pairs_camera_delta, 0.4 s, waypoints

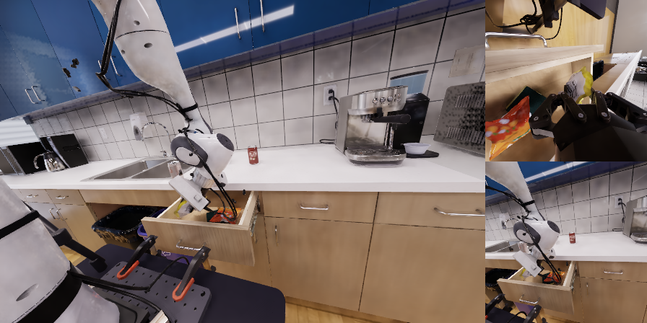R -228 183 589, -52 71 47, -78 -62 9, 51. Camera 464, -14 -94 -30

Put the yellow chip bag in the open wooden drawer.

position x=-3 y=+19 z=+20 rotation rx=+0.7 ry=-0.5 rz=-0.2 grip=+1
